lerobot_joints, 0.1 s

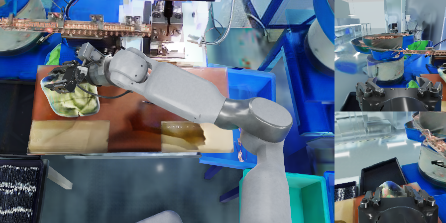R joints 3 56 -41 79 59 -29 -19, 657 56 71, 44 73 -52, 85 -53 -3, 44. L joints 76 -45 -49 -122 -49 34 8, 534 307 158, 92 -29 -26, -31 -95 -1, 88. Camera 146 -63 866, 34 -20 -92, -37 -93 7
{"right_j1.pos": 2.6, "right_j2.pos": 55.8, "right_j3.pos": -40.8, "right_j4.pos": 79.3, "right_j5.pos": 59.0, "right_j6.pos": -29.4, "right_j7.pos": -19.1, "right_grip.pos": 51, "left_j1.pos": 75.6, "left_j2.pos": -45.0, "left_j3.pos": -48.5, "left_j4.pos": -121.8, "left_j5.pos": -49.0, "left_j6.pos": 33.8, "left_j7.pos": 7.9, "left_grip.pos": 100}

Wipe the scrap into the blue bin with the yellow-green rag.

{"right_j1.pos": -2.2, "right_j2.pos": 53.2, "right_j3.pos": -36.8, "right_j4.pos": 82.1, "right_j5.pos": 62.9, "right_j6.pos": -26.2, "right_j7.pos": -12.9, "right_grip.pos": 43, "left_j1.pos": 75.6, "left_j2.pos": -45.0, "left_j3.pos": -48.5, "left_j4.pos": -121.8, "left_j5.pos": -49.0, "left_j6.pos": 33.8, "left_j7.pos": 7.9, "left_grip.pos": 100}
